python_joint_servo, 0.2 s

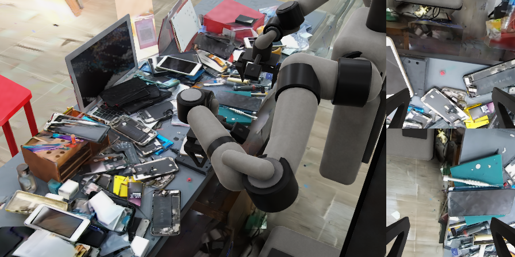R joints -56 70 -78 -142 -12 55 -60, 305 -155 163, 2 0 -100, 99 14 2, 89. L joints 1 77 -2 -143 -23 -44 -89, 300 191 151, -3 -2 -100, -15 99 -2, 89. Camera -116 999 1002, 37 -66 -65, -87 -49 0
right.servo_j([-0.985, 1.230, -1.362, -2.475, -0.208, 0.961, -1.041])
right.gripper.move(0.089)
left.servo_j([0.011, 1.338, -0.043, -2.500, -0.396, -0.765, -1.559])
left.gripper.move(0.089)

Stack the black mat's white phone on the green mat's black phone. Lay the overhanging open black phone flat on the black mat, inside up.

right.servo_j([-1.071, 1.173, -1.473, -2.423, -0.236, 0.895, -1.036])
left.servo_j([0.001, 1.457, -0.093, -2.523, -0.446, -0.625, -1.431])
